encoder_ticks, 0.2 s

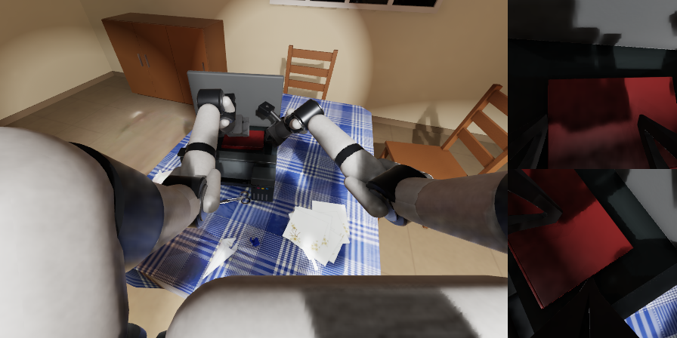R joints -34 1 -22 -70 -11 47 -44, 683 7 164, 40 51 -76, 80 -60 1, 0. L joints -29 -6 3 -76 5 69 -8, 701 126 181, 57 -20 -80, -14 -98 15, 89. Torso joints 640. Base. Camera 65 58 633, 70 0 -71, 0 -100 0
1660,2056,1796,1249,1926,2578,1542,0,1713,1977,2083,1184,2103,2838,1958,89,640,0,0,2048

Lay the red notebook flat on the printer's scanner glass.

1661,2052,1796,1250,1926,2574,1545,0,1712,1976,2081,1188,2105,2835,1951,88,640,0,0,2048
